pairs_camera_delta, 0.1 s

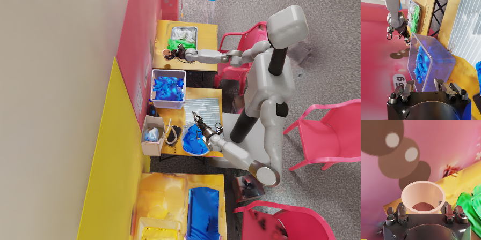R -122 -575 2034, -70 -18 69, 56 -74 37, 63. L 88 -37 1573, -43 -59 69, 19 68 71, 40. Camera 1669, 1 -45 -89

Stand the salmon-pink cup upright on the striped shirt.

R: position x=-2 y=-4 z=-3 rotation rx=+0.0 ry=-0.3 rz=+0.3 grip=-41 | L: rotation rx=-0.1 ry=+0.0 rz=+0.0 grip=-1
